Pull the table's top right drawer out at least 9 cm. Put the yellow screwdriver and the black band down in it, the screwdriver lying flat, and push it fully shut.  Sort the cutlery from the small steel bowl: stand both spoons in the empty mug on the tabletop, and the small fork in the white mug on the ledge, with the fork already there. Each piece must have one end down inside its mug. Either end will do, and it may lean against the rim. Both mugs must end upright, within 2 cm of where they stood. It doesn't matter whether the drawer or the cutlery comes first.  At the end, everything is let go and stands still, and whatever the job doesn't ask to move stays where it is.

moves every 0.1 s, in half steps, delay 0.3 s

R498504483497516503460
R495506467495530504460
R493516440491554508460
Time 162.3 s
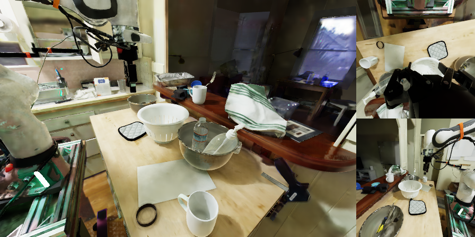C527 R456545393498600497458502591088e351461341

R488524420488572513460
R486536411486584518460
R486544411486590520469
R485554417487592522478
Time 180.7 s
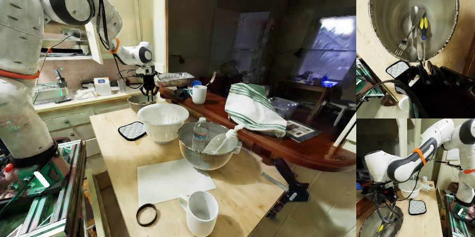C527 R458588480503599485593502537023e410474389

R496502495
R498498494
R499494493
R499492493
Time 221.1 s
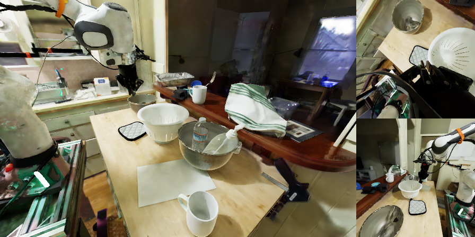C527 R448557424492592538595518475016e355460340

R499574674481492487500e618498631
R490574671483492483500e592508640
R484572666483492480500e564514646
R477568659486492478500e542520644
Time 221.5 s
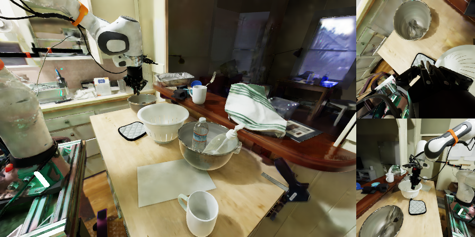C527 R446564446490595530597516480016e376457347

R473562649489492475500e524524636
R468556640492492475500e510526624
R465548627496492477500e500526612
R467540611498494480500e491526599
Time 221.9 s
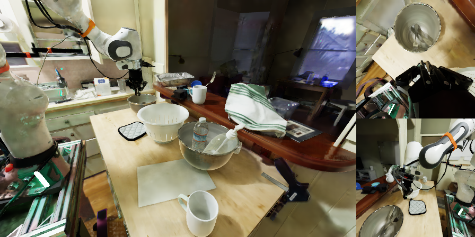C527 R442573467497597523599507485016e384458362

R476532593500496482500e485522583
R487522570500498484500e485518564
R497516551499498487500e488514547
R502512538499500490500
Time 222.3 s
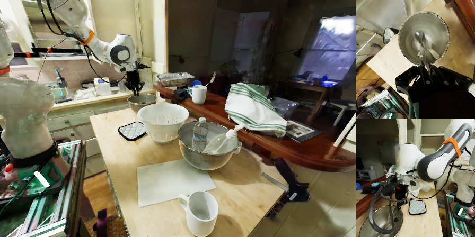C527 R435578481504598520599499489016e385460374

R505510533501500492500
R502508530502500493500
R500510530502500493500
R497510530502500493500
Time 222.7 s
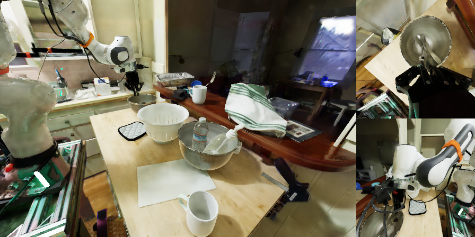C527 R434579485506598519599495490016e384461378

R496510525500500494500
R496510520
R501506510
R504500505
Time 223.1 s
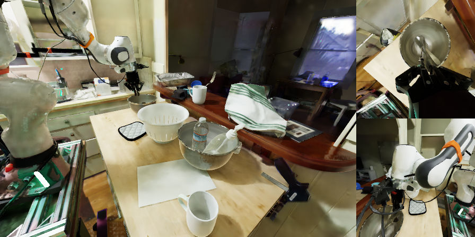C527 R435580487508598520599494491016e384461379

R504498499
R502496496
R499496496
R496498495
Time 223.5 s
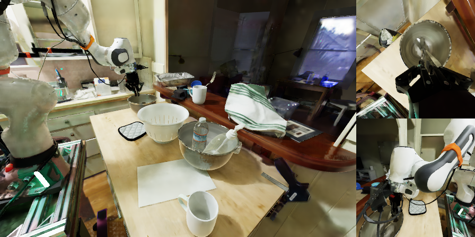C527 R434581489510598520599492490016e384462382

R496498495
R496498495
R496498495
R496498495
R496498495
R496498495
R496498495
R496498495
R496498495
R496500495
R497500497
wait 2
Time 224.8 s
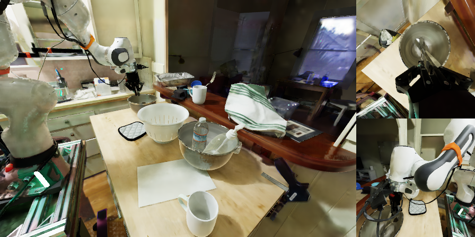C527 R435581489509598520599492490016e384462382

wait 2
R503516503
R502532506500504500500
R506560513
R509584522502508499500
R512594529502508499500
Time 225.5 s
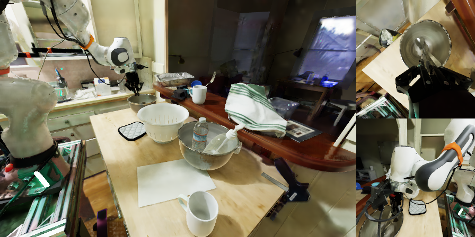C527 R434581488509598520599493490016e384462382

R515596529502506499500
R516582531e480542584
R519566531e480540574
R519548531
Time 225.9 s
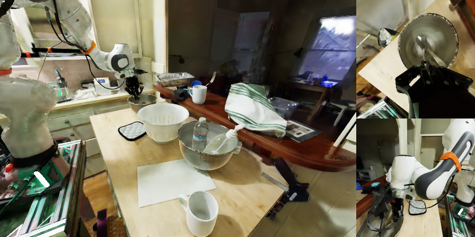C527 R433590488509598519599493488016e383464387

R519536531
R519522528
R518516524
R516514521
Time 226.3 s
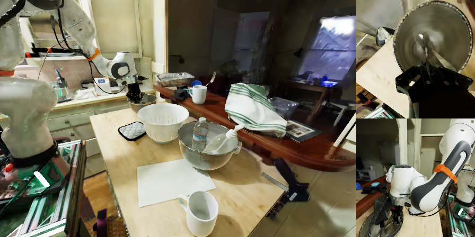C527 R434599489508598518599494487016e382468394

R516514518
R516514518
R516514518
R513514515
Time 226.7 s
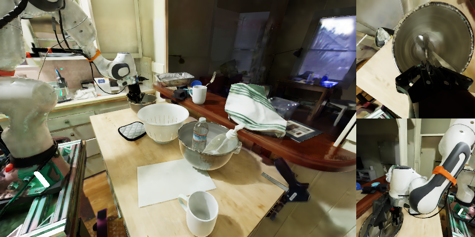C527 R434600490509598519599494487016e382469396

R509514511
R504512505
R501506502
R498494501
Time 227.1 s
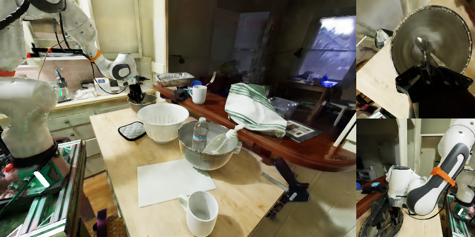C527 R436600492510598520599493487016e381470397

R498488501
R497486500
R497490497
R493492495
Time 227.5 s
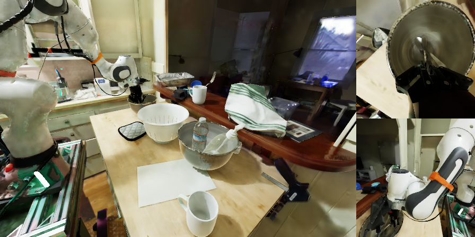C527 R436603493511598519599492487016e381472400

R493492495
R495494494
R493496492
R495500491
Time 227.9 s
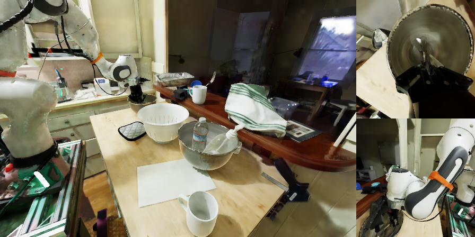C527 R437602493511597520599492487016e381471400

R495502491
R496502493
R496502495
hold
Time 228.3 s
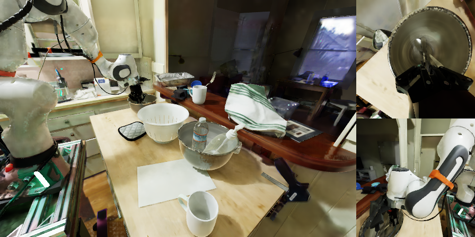C527 R436601493511597520599492486016e381471399

hold
R498500501498500501485
R498500501500500500485
R500500503500500500487
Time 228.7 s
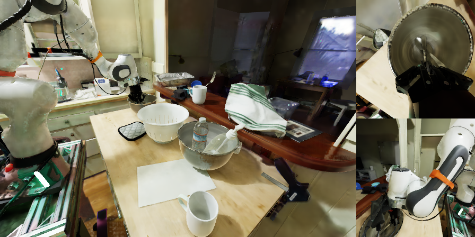C527 R436601492510597520599492486016e381471399

R500500503500500500491
R500500503500500500491
R500500503500500500492
R500478503
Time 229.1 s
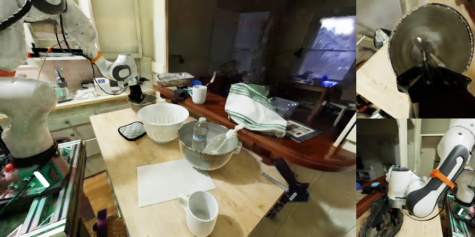C527 R436601492510598520599493486009e381470398

R500456503
R508416501497492500492
R517382498494486500492
R542370490486464499492
R562370483480442499492
R582382478475428496492
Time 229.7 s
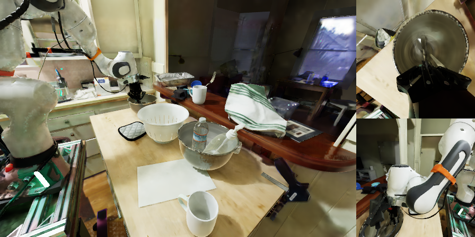C527 R435596493509598519599493490009e381469395

R599396479472420493492
R608408480471418488492
R609414484470416484492
R611420487472414480492
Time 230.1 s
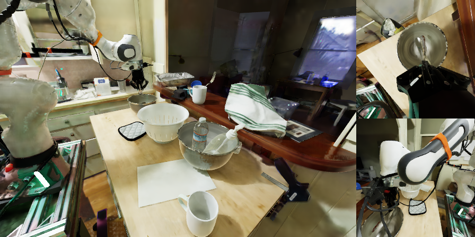C527 R442576490503599512598495519009e384465387

R614424490472414477492
R618430492473414473492
R621432492475416471492
R622432491476416470492
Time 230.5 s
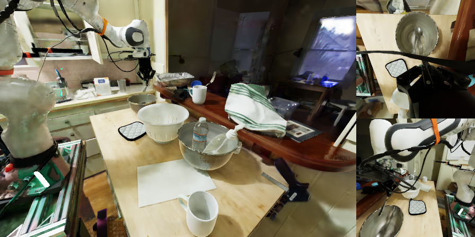C527 R455560485505600502580494560009e387464386

R622430491478416469492
R623430488482414468492
R621428489485414465492
R621426489492414464492
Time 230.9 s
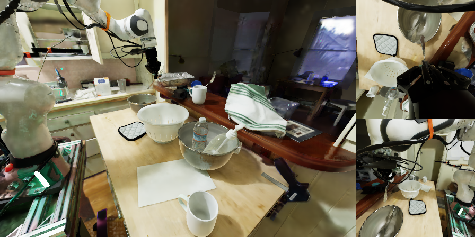C527 R471548482518598498545493589009e389465386

R618426486495414464492
R616428483501414465492
R615432479504412465492
R611436477508412466492
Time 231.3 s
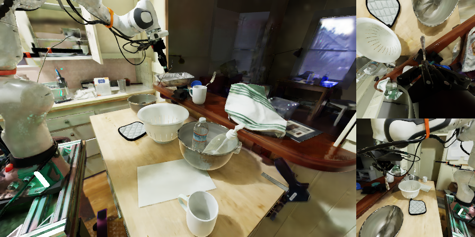C527 R488537480533594504501495600009e391464383

R603442481509416471492
R574462488507438478492
R570468492508444479492
R549480505508456482492
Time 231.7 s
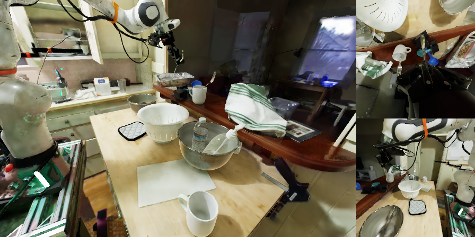C527 R505525477542588524457496590009e393462377

R562476504511452482492
R559478504510460484492
R587474498511454482492
R584482501510464484492
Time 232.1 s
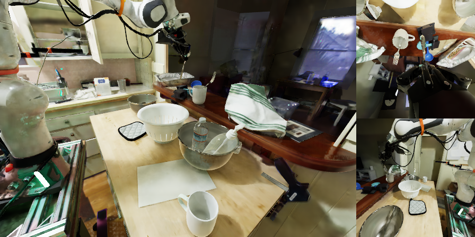C527 R515519473539583540432496574009e396462375

R612480497511450482492
R625508497508460485492
R641530496505468488492
R616556502499484490492
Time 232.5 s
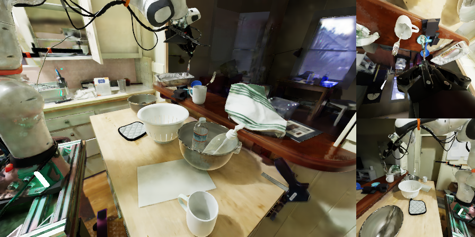C527 R522514471533577555417496556009e399463375

R583570512496492493492
R550556523498496494492
R531534523
R529514515
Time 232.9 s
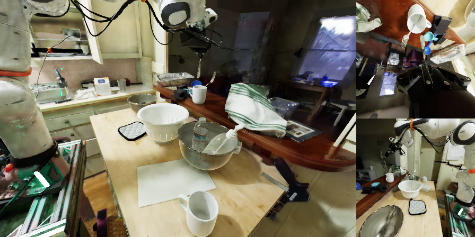C527 R536516467527573562409498542008e408468379

R529508506
R530508503
R527512503
R522514504
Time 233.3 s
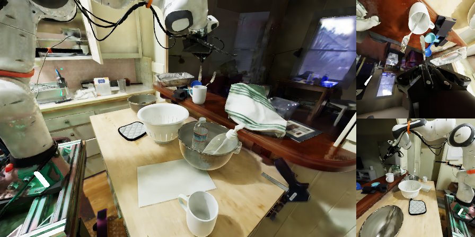C527 R537520469526574563408498540008e411471382

R514510504
R508504503
R501498502
R497494500
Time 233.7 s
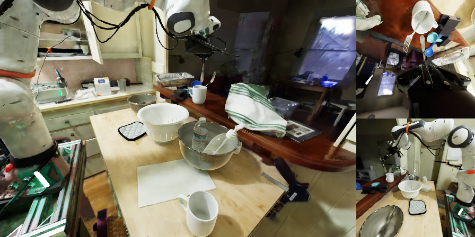C527 R540521469527573562409499541008e413472383

R496494498
R495496497
R495498497
R495500497
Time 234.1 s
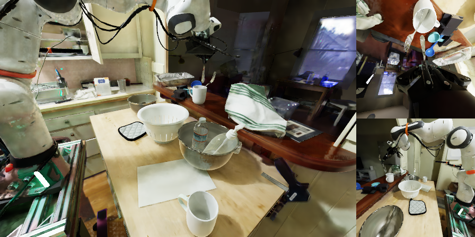C527 R541521470528573562409500541008e414473383

R495500497
R495500497
R495500497
R495500497
R495500497
R495500497
R495500497
R496502498
R496502498
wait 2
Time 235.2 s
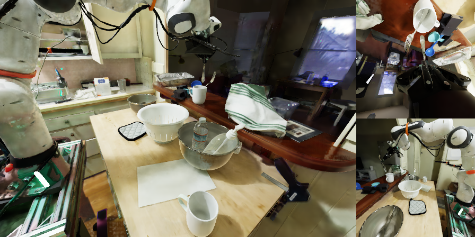C527 R541521470528573562409500541008e414473383

hold
hold
hold
R494512502
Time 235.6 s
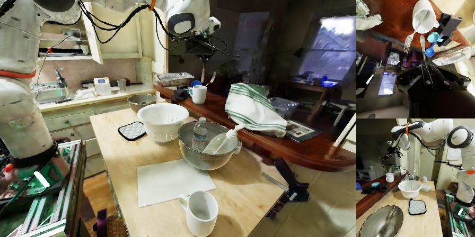C527 R541521470528573562409500541008e413472383

R487522503498500501492
R484548500
R485568498
R488584492
R489592488
R492590485
R497584484
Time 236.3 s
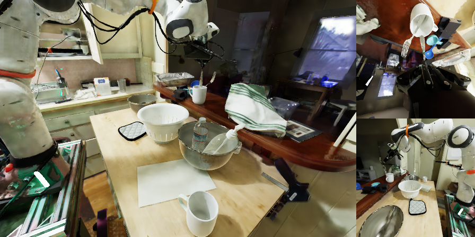C527 R539528470527574562409499541008e413472383

R501568486
R505556488
R509540492
R512530495
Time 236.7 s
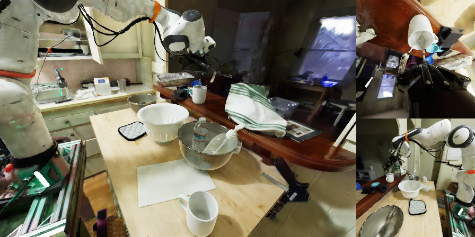C527 R537542468526574562409498541008e413472383

R513520499
R514512501
R515508502
R515506502
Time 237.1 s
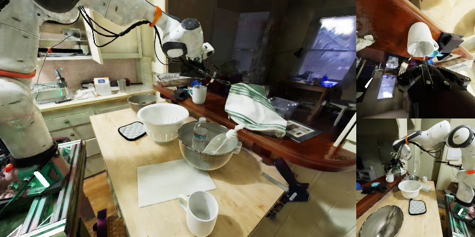C527 R536548466526574562409498541008e413472383

R515506502
R515506502
R513506502
R511502504
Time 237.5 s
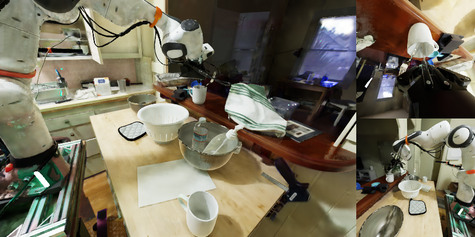C527 R536548466527574562409498541008e413472383

R510498505
R507496505
R503498503
hold
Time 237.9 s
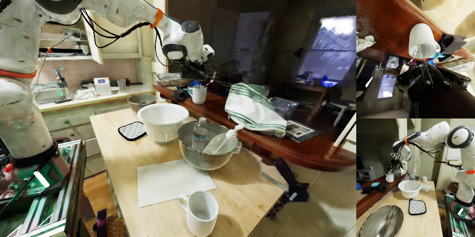C527 R537549466527574562409499541008e413473384

hold
R499498498498500501527
R499498498498500501527
R499500498498500501526
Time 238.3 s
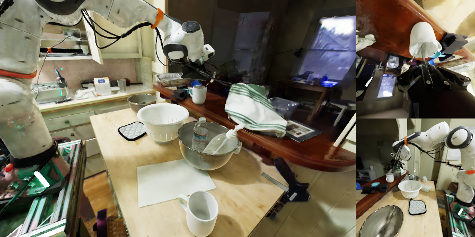C527 R538549466528574562409500541008e414474384

R497502497498500501517
R497502497498500501509
R496502498
R496502498
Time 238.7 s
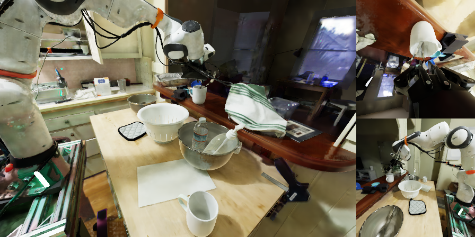C527 R538549466528574562409500541030e414474384

R496502498
R496502498
R496502498
R496502498
R496502498
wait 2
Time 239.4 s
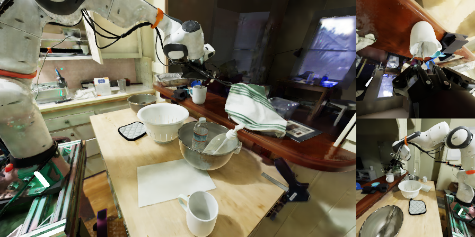C527 R538549466528574562409500541035e414474384

R491490484
R486480469
R475446450
R462412432
R438382454498522501500
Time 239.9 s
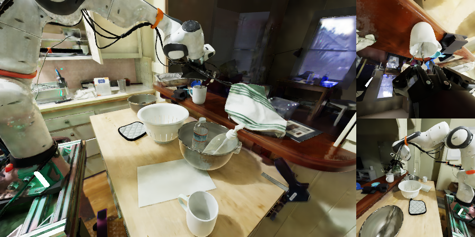C527 R538549466528574561409500541035e414473384

R419376478494540502500
R419404502496538501500
R414436523496540501500
R426466522497538500500
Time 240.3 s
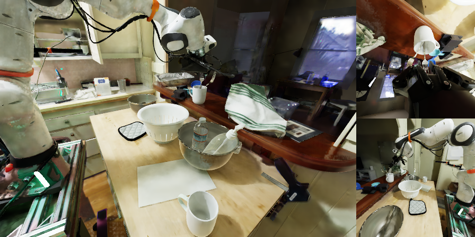C527 R537538458531576557412501547035e409469379

R431478521494542502500
R433478521496540501500
R426476528496544501500
R432476525498540501500
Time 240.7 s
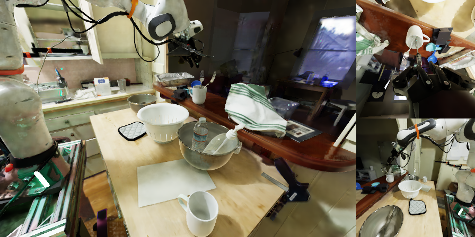C527 R526527462541579545423503564035e399463374

R417478533498546504500
R428482524498540504500
R410486537495552507500
R393486548492564509500
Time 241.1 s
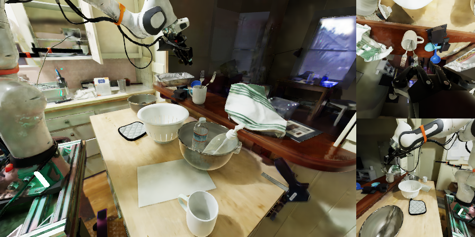C527 R517525467549581531439507579035e395461372

R378492564491574514500
R370498580491580514500
R378514586491582514500
R387528589491582514500
